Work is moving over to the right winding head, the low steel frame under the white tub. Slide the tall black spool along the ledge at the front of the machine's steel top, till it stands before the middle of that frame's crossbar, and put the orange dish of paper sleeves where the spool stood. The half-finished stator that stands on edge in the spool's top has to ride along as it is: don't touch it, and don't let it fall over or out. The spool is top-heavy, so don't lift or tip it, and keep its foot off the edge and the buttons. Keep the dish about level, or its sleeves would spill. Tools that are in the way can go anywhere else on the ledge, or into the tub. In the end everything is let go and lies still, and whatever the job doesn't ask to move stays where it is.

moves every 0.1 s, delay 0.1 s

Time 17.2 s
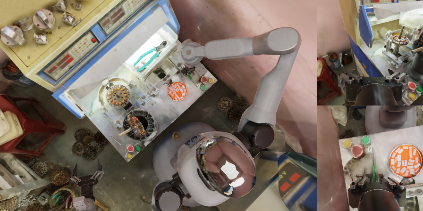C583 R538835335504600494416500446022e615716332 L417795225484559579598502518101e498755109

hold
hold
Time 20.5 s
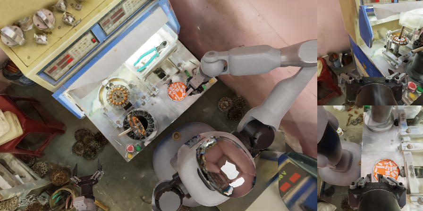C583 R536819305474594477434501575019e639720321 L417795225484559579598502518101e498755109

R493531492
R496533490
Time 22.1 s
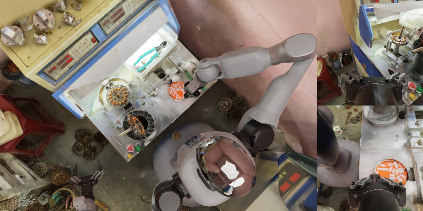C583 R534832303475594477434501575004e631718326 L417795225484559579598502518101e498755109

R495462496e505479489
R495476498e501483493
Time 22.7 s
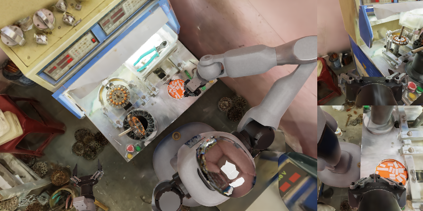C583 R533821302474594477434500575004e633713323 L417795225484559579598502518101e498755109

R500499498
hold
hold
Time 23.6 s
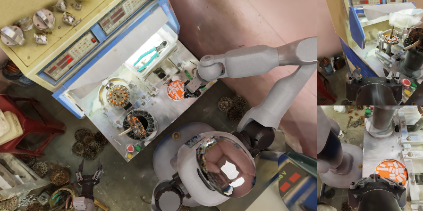C583 R532812298474594476434501575004e634708320 L424797227503556583600501496061e491753109

R487446487e493459481 L523513504504527498484e459491508
R489447489 L522513504504527498492
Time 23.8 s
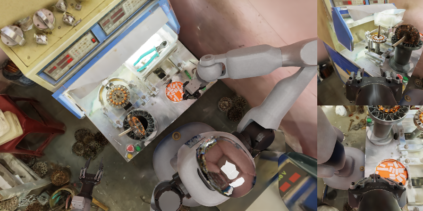C583 R529800294474593476433501574004e633702317 L429799229521553582597501475047e483752111

R487446490 L525517507504526498500
R485444491 L529519511505526498500
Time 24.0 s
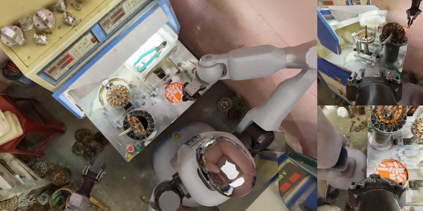C583 R527790291475594476433501574004e632696314 L435802230538550578590501456045e474751114

R485445492e492463474 L536525519505524497500
R484445493e491460469 L538528525505521496500e451487527
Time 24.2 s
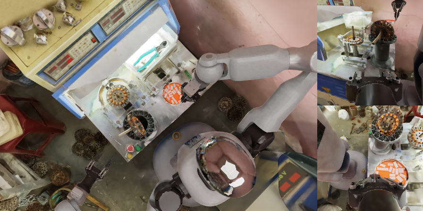C583 R525778288475593475433501574004e631689309 L442807234552546571580502440045e464750119

R487454497 L540531528505515495500e454485529
R489463497 L538533529504510495500
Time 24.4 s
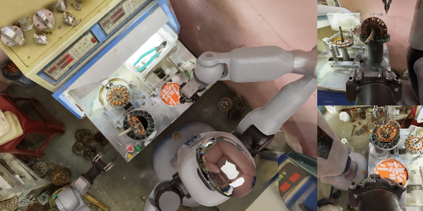C583 R523771287475594476433501574004e629684305 L448811239560543568574503433045e456748123

R493480498e495481481 L532527524503508495500
R496493501e496482480 L525521519503506496500
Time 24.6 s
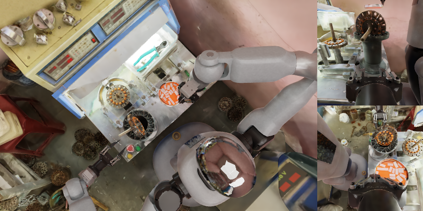C583 R521764285474594476432500574004e628680301 L458819246567537564568502427045e446745131

R499499504 L512512509501503498500
R499499503 L504504501
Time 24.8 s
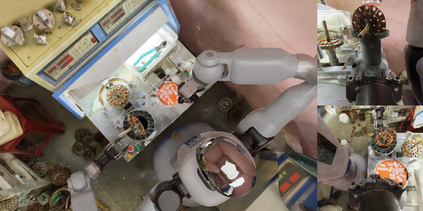C583 R521764286474594477433500574004e628678298 L460821248569536563566502425045e443745135

R499499502
R499499501
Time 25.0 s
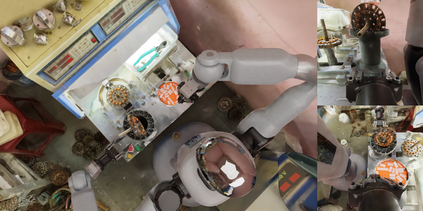C583 R521764286474594477433500574004e628677298 L461822248570536562566502425045e441744136

hold
L509507508
L518513517
L521510515
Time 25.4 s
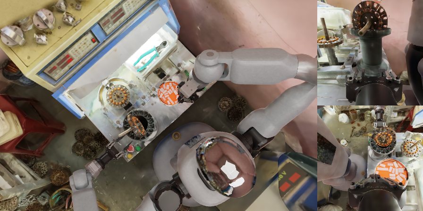C583 R521764286474594477433500574004e628677298 L464824252569536563567502426045e439744138

L517504511
L511502507
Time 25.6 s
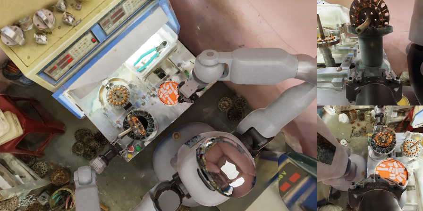C583 R521764286474594477433500574004e628677298 L466825254569536563566502425045e438744140

L508501504
L506501503
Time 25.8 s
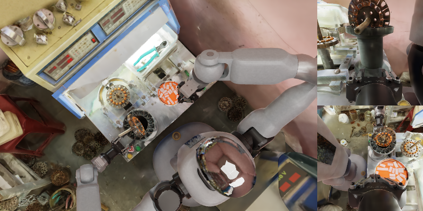C583 R521764286474594477433500574004e628677298 L468825255570535562566502425045e437743142

L506501503
L506501504
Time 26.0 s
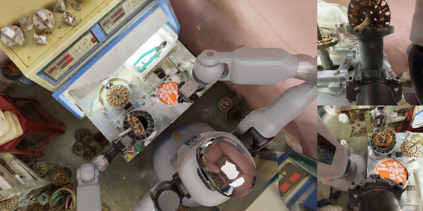C583 R521764286474594477433500574004e628677298 L469825256570535563566502425045e437743142

L506501504
L509500505
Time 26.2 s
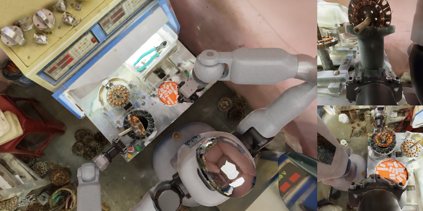C583 R521764286474594477433500574004e628677298 L469825257569536563567502425045e436743142

L511500507
L514499508
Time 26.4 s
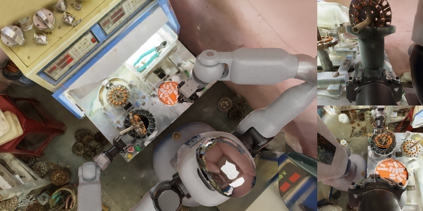C583 R521764286474594477433500574004e628677298 L470825258569536563567502426045e436743143

L515499509
L516500509
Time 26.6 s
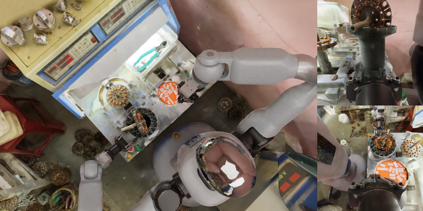C583 R521764286474594477433500574004e628677298 L473825261569536563567502426045e434743145

L516500510
L516500509
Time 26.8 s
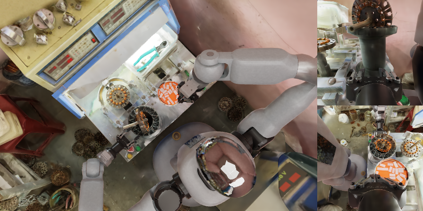C583 R521764286474594477433500574004e628677298 L476825263569536563567502426045e433743147

L515499509
L515499509
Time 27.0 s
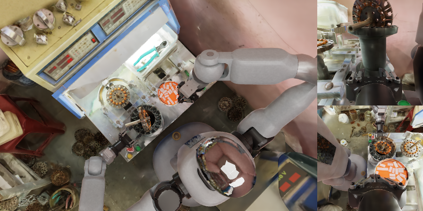C583 R521764286474594477433500574004e628677298 L477825265569536563567502426045e432743148

L515499510
L515500510
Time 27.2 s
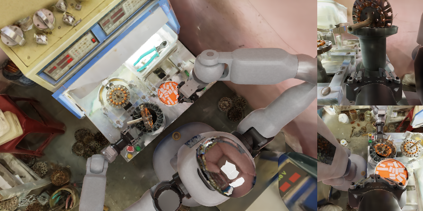C583 R521764286474594477433500574004e628677298 L480825267569536563567502425045e431742150

L515500510
L515500509
